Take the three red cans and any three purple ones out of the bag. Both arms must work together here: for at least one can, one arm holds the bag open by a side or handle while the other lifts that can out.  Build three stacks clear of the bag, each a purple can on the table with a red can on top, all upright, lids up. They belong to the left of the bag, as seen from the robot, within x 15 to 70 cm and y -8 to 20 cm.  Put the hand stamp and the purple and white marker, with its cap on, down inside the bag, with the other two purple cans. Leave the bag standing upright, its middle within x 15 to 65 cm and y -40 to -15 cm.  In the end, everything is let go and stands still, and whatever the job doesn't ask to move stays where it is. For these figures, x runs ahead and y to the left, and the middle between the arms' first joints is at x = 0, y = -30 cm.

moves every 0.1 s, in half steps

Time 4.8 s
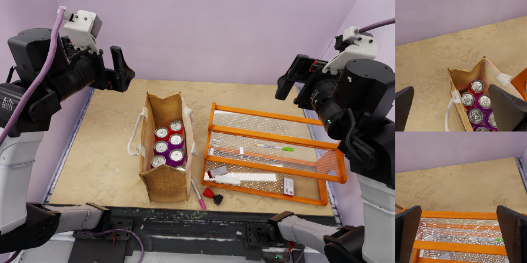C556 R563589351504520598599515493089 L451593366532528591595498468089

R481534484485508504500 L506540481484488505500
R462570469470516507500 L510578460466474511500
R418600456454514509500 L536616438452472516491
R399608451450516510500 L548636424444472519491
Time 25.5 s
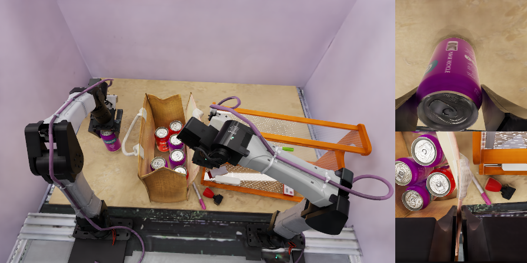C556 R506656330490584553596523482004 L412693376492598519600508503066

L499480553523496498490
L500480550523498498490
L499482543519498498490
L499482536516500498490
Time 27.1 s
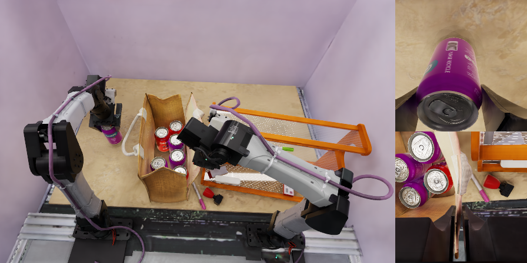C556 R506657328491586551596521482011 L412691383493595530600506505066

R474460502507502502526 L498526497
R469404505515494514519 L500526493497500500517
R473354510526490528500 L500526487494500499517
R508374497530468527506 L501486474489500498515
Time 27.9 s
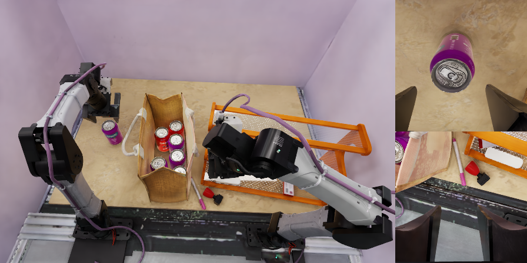C556 R518647316473584548596517523043 L412674385492593535600506507082

R513544488532424506500 L529342439503492490500
R494572499532424506500 L544344435508490487494
R480582507532424509500 L556350438509488486494
R471592514531428512500 L593382438509486486494
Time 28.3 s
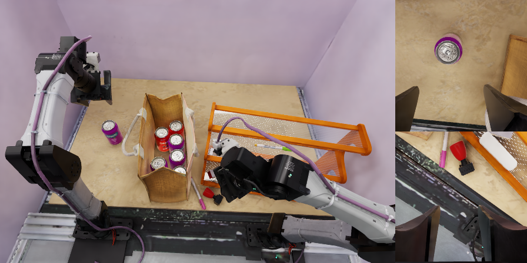C556 R527666309464586537580508559045 L417645383493586550599501512076

R464598519531430512500 L621410438508484484500
R462588523530440513500 L650460431504484485500
R461574524529450516500 L657488433500482487500
R460546527524466519500 L655508434500478490500
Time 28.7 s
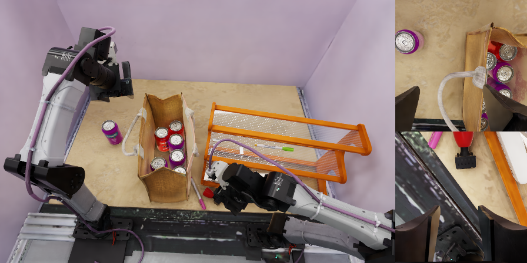C556 R530687306461588527558501581045 L443632375501581559599490511075

R463530530522478519500 L651520438497476492500
R458500534520490523500 L653526448498478491500
R457484537518498524500 L658522457503480490500
R457474537516502525500 L631564482504484495500
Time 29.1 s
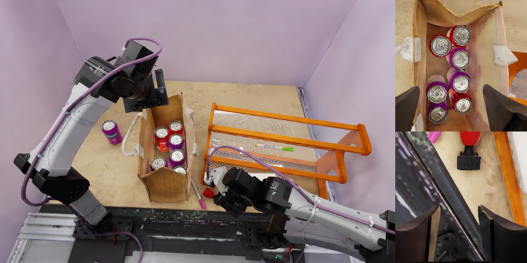C556 R530692306459588524550500587045 L472630365508578562598481511075

R457472537516506525500 L604608502502488499500
R461474534515508524500 L558656514498488504500
R462474533514508522500 L533662521501490502500
R465476531514508519500 L526648518508492497500
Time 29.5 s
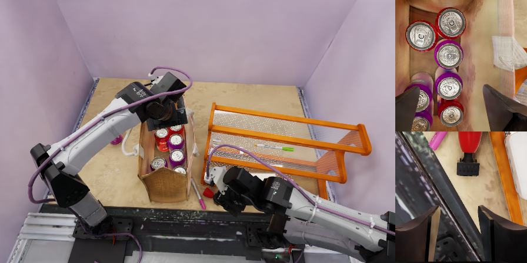C556 R529691307456586526550500587045 L481654364503582558598486516075

R470480527512506516500 L528634514511496494500
R476484521510506513500 L527626513510498497500
R483486518507506510500 L523626510507498500500
R490492513505504506500 L510608503504498505500
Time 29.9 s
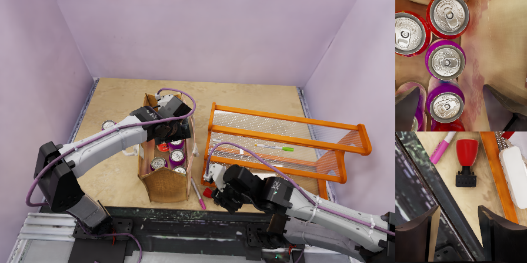C556 R526689309451582529551499586045 L483673363504581559597484516075

R495494506 L500596497499498508500
R498498504 L498568497499498508500
L496554495497500510500
L495546494497500510500
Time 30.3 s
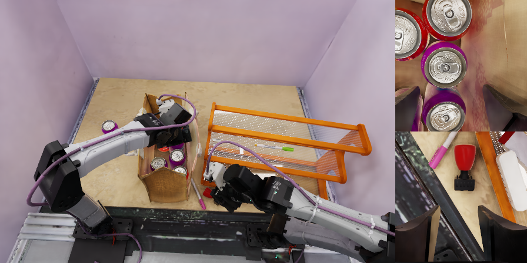C556 R525688310450581531552499586045 L484678364504580560597483516075

L492544493496500511500
L492544493496500511500
L491544492496500511500
L491540492493500510500
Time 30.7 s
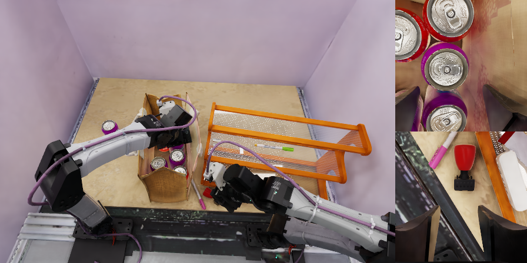C556 R525688310450581531552499586045 L484681364503580560597484516075

L494530492494500509500
L498514497
L499504496
L499502496
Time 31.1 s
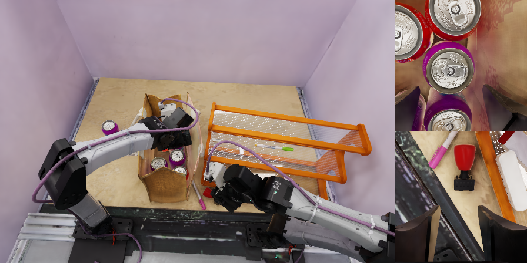C556 R525688310450581531552499586045 L483683364500580559598487517075

L499502496
L499502496
L499502496
L499502496
L499502496
L499502496
L499502496
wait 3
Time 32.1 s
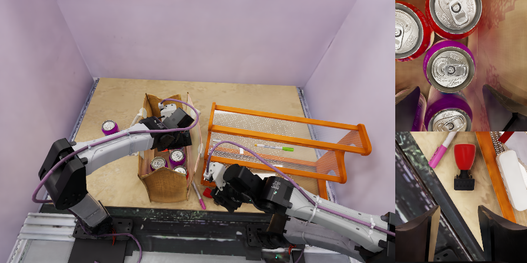C556 R525689310451581531552499586045 L483683363500581559598488517075

L502520516500502497500
L507538532504504495500
L501554539502502496500
L498554541500500497500
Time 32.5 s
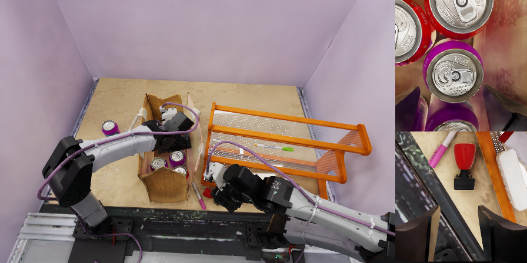C556 R525689310451582531552499586045 L482691363499582557598490516074

L501526539504500495500
L505502534508500494500
L504496529508500494500
L505494526508500494500
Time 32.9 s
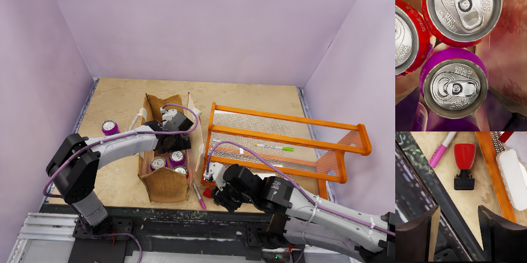C556 R525689310451582531552499586045 L482693365499583556598490516074

L505494526508500494500
L505494526508500494500
L503492525508498494500
L506492521506498495500
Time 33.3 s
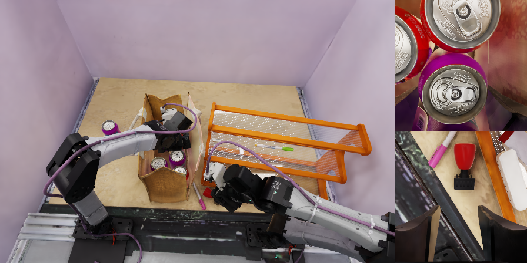C556 R525689310451582531552499586045 L482694366500582557598489515074

L505492516506498495500
L506492511505498496500
L505492506
L504492505
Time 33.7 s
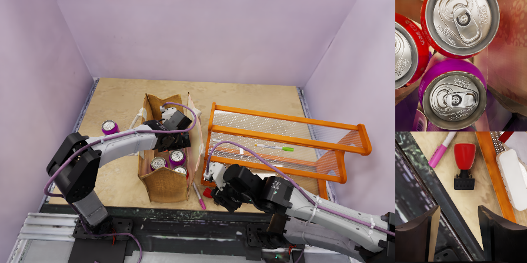C556 R525689310451582531552499586045 L482694367501582557598489515074

L504492505
L505492504
L505492504
L504494502
L504494502
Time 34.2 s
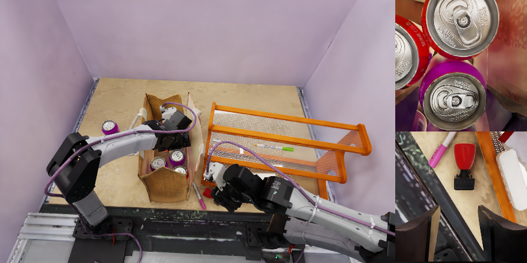C556 R525689310451582531552499586045 L482693368500581558598489515074

L504494502
L504494502
L503494500
L503496500
L504496499
L504496499
L503496500
L501496502
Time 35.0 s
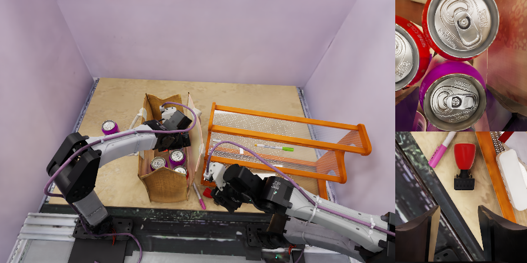C556 R525689310451582531552499586045 L482693368500581558598488516074

L503496500500500497476
L503496500502500499476
L500496497500500500482
L499498498500500500482
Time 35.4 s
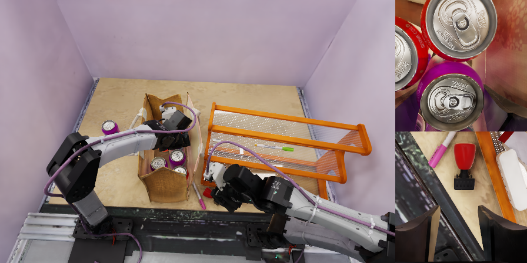C556 R525689310451582531552499586045 L482693368501581559598488516069

L499498498500500500482
L496474495497500502490
L493450490496500505490
L496418488496500505490
L500392490
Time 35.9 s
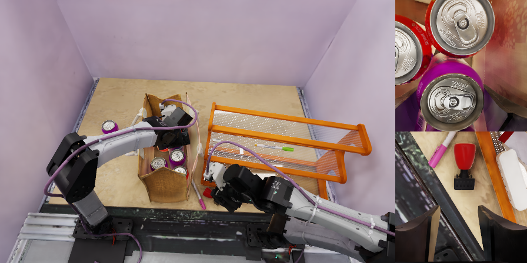C556 R525689310451582531552499586045 L482689368499582557598489518069

L500376490
L498372487
L491368484
L482370483499502506490
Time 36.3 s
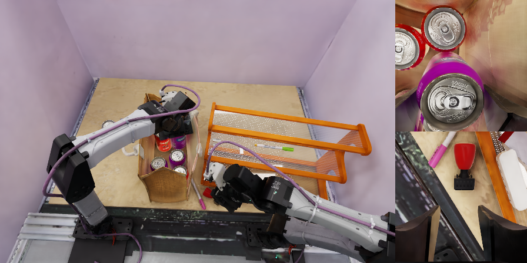C556 R525689310451582531552499586045 L485671369501582557597486518069

L471360474505502504490
L465350469510502500490
L456342458518502497490
L450322450524504492490
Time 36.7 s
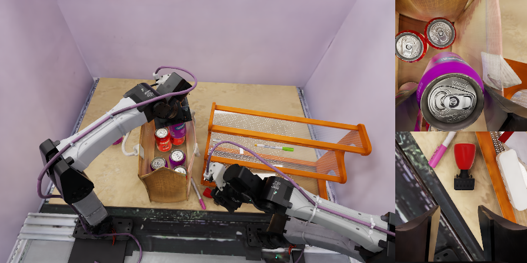C556 R525689310451582531552499586045 L485650368505578562597480516069

L440306453532506489490
L427304462534508489490
L392342498532508499490
L366382527530510510490
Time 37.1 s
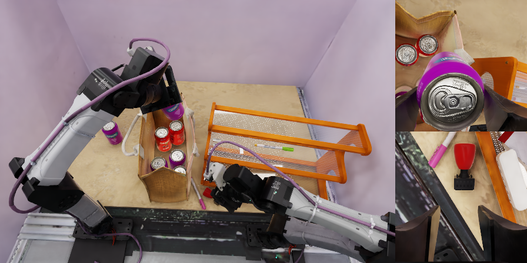C556 R525689310451582531552499586045 L478621366517564575593465510069

L338440563521508522490
L334472576516508528490
L349482582516514528490
L362482585517518527490
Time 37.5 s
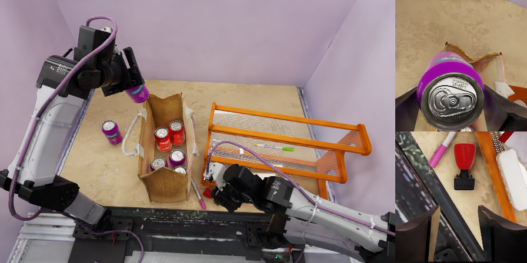C556 R525689310451582531552499586045 L449617378506562578595472515069

L366484592519518526490
L369490602519516526490
L376520612513514525490
L384540616511514522490
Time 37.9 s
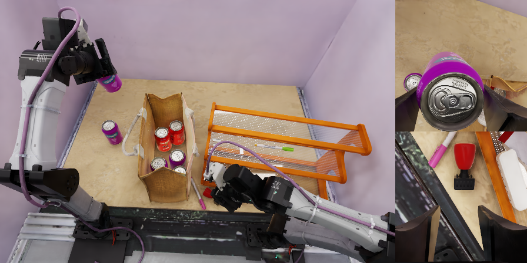C556 R525689310451582531552499586045 L425620392498561579596480518069

L415578603503514518490
L441614589495514514490
L472648573487514510490
L488662564482514506490
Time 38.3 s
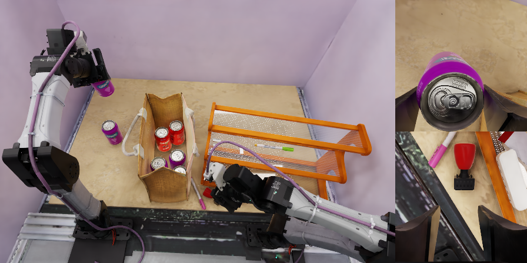C556 R525689310451582531552499586045 L414640402496568574597485519069

L493664560484514505490
L490660557484512505490
L486656555485512504490
L484654552484510505490
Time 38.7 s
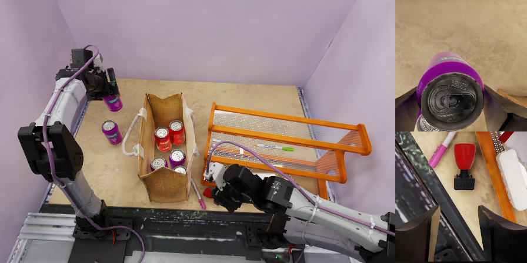C556 R525689310451582531552499586045 L414668409498578563597486520069

L487634542488510504490
L489616533491510504490
L494586515495510504490
L494564502498510504490
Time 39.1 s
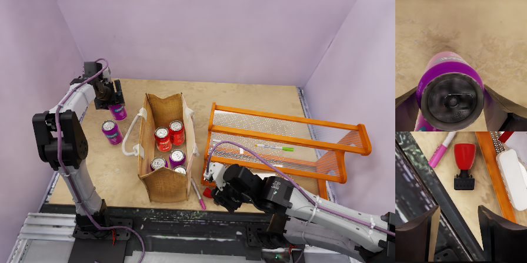C556 R525689310451582531552499586045 L413687413499582557597488520069

L494536499501510504490
L494520499501508504490
L496508501501508504490
L494508499500508503490
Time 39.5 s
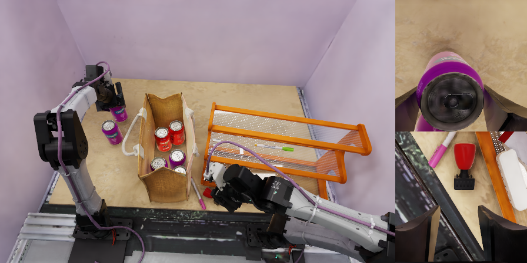C556 R525689310451582531552499586045 L413689413498582558597488520069

L495510496498508504490
L495510494498508504490
L495510494497508502490
L498510494498506501490
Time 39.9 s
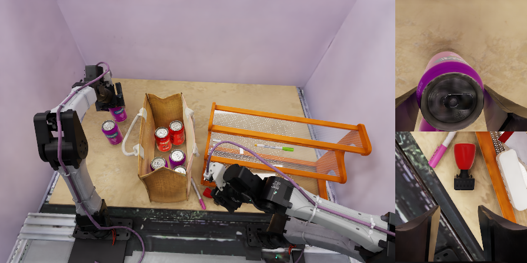C556 R525689310451582531552499586045 L412689413499582558598489518069

L499508496
L502506496
L504502499
hold
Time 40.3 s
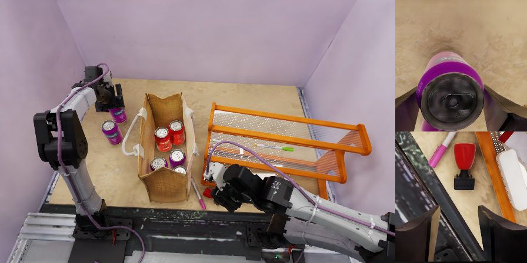C556 R525689310451582531552499586045 L412690412499582557598489516069

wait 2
L498506501
L497514502
L496520501
L495526496
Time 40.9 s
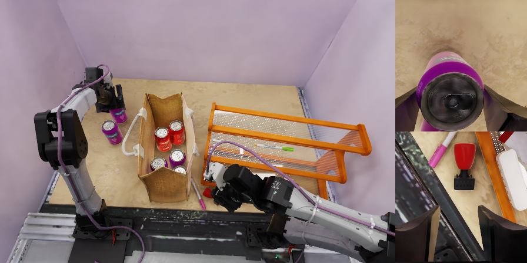C556 R525689310451582531552499586045 L412692412500582557598489516069

L495520496500500500514
L496510498500500500514
L498476484493500500513
L503454463482500499500
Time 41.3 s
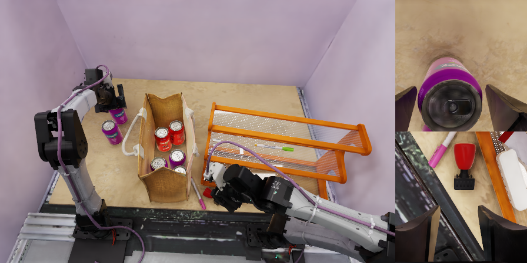C556 R525689310451582531552499586045 L412692414500580560598488516082

L506408451480506500500
L509368446483510500500
L519348421485520504500
L526338398486526505500
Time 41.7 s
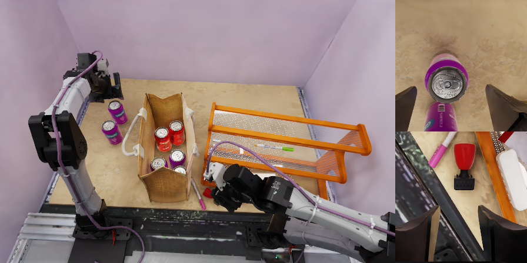C556 R525689310451582531552499586045 L412673413502580560599489511082

L535336382486530505495
L541338377486532505495
L556358371486530505494
L576382364484530505500
